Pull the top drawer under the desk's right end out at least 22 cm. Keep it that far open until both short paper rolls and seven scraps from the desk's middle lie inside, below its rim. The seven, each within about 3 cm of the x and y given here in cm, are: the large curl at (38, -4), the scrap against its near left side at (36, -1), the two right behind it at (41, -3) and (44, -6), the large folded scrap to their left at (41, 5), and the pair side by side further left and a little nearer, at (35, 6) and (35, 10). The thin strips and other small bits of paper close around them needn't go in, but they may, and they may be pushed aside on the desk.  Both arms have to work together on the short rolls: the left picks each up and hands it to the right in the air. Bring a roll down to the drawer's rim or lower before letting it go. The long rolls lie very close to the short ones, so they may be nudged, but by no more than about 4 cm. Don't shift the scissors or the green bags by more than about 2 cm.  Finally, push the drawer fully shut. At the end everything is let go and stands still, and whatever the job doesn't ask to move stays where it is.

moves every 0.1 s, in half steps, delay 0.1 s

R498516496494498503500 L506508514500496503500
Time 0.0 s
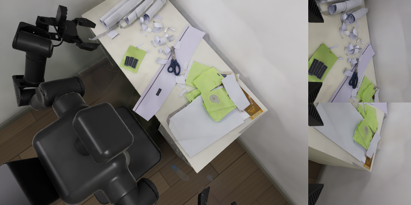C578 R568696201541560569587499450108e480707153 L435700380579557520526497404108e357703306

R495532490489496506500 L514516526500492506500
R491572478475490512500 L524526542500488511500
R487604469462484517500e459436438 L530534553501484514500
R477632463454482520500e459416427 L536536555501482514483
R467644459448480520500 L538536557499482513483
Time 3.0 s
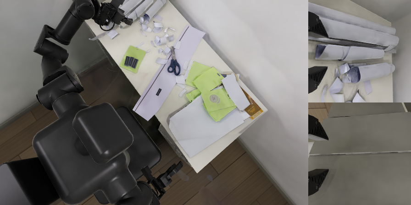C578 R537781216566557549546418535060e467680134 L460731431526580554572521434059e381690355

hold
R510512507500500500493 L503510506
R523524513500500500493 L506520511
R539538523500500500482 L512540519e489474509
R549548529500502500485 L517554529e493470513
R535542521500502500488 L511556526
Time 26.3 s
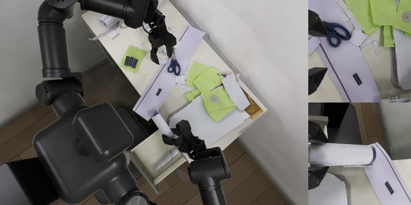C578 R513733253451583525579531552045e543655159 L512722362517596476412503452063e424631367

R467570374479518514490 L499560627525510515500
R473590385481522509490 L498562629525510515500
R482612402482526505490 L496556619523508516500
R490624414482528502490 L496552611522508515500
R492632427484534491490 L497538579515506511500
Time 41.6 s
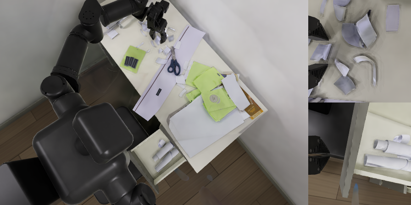C578 R482800175506594534577517439004e526678148 L505749403500600500588500452043e434665367

L499500499500500500471
L500502500500500500481
L500502500500500500483
L500502500500500500483
L500500500500500500483
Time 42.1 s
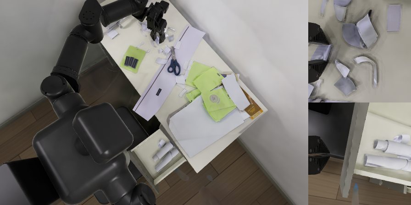C578 R482800175506594534577517439004e526678148 L505749403500600500588500452031e434665368

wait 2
L499488499
L499474499
L500448497
L501428496
L503436497
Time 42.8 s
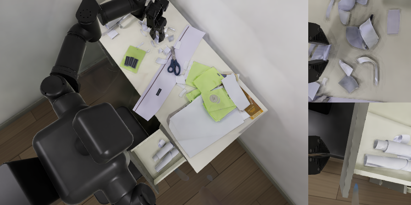C578 R482800175506594534577517439004e526678148 L504741402500600500588500452031e432663368

L503454497
L501478499
L501490501e499486501
Le501488501
L500496503
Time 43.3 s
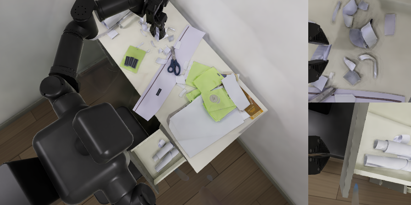C578 R482800175506594534577517439004e526678148 L504735401500600500588500452031e430660369

L500498500
hold
hold
hold
L504498484499506499490
L504500469500510497490
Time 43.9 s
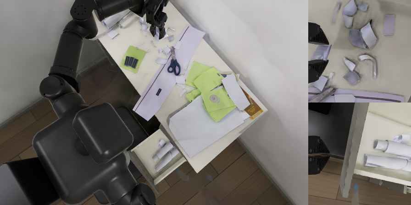C578 R482800175506594534577517439004e526678148 L504735401501600500587499451031e428660370

L510498427497524492490
L514498393495536487490
L517498366495546485490
L518498354497550483490e469494504
L518496348497552483490e483492503
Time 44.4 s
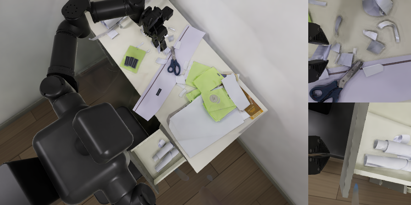C578 R482800175506594534577517439004e526678148 L509734374512599495567488426031e421660371

L517496352495552485490
L517494352495552485490
L518496351495552485490
L517496347494552483490
L515496348494550483490
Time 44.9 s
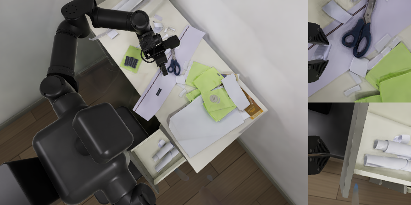C578 R482800175506594534577517439004e526678148 L514732337522596483524478406031e423661370

L513496348495550485490
L511498347495548485490e553502489
L504500348494544486490e556502487
L497504353498542487490
L491508350498540490490
